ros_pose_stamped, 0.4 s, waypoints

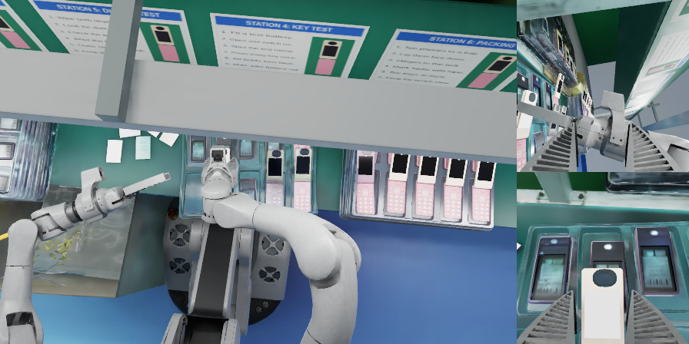R 567 4 43, 45 9 -89, 11 -99 -4, 65. L 477 145 202, 45 -89 4, -17 -4 98, 62. Camera 346 -137 1328, 15 2 -99, 9 -100 0
right_pose: {position: {x: 0.5669, y: 0.0042, z: 0.0432}, orientation: {x: -0.970, y: -0.051, z: -0.235, w: 0.032}}
right_gripper: {position: 0.0650}
left_pose: {position: {x: 0.4773, y: 0.1450, z: 0.2022}, orientation: {x: 0.686, y: 0.101, z: 0.225, w: 0.684}}
left_gripper: {position: 0.0615}

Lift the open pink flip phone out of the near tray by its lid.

right_pose: {position: {x: 0.5667, y: 0.0044, z: 0.0423}, orientation: {x: -0.970, y: -0.052, z: -0.235, w: 0.032}}
right_gripper: {position: 0.0582}
left_pose: {position: {x: 0.4774, y: 0.1451, z: 0.2023}, orientation: {x: 0.687, y: 0.100, z: 0.226, w: 0.684}}
left_gripper: {position: 0.0624}
